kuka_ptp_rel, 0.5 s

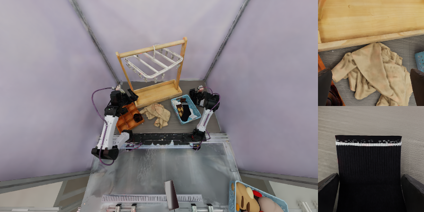R joints -19 128 56 57 -35 -7, 518 -380 32, 93 29 -21, 29 -96 -3, 72. L joints -5 50 62 -41 5 -30, 272 245 298, 86 -18 -49, 9 -88 48, 88. Camera -188 4 950, 50 2 -86, -1 -100 -3

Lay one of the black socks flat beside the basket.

R: PTP_REL {A1 1.20, A2 -6.59, A3 5.83, A4 -24.91, A5 3.48, A6 -5.84}
R: GRIP(66.5)
